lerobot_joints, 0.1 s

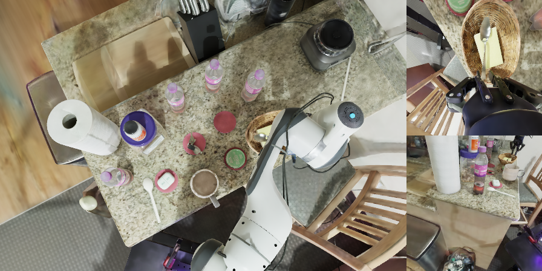R joints -5 48 -22 -53 19 97 51, 735 -195 76, -2 5 -100, 96 27 0, 30. Camera 487 80 1079, 16 5 -99, 28 -96 0
{"j1.pos": -4.5, "j2.pos": 48.1, "j3.pos": -21.6, "j4.pos": -52.9, "j5.pos": 19.2, "j6.pos": 97.1, "j7.pos": 50.6, "grip.pos": 34}

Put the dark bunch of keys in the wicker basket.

{"j1.pos": -5.2, "j2.pos": 48.8, "j3.pos": -21.7, "j4.pos": -49.0, "j5.pos": 19.2, "j6.pos": 93.9, "j7.pos": 51.3, "grip.pos": 35}
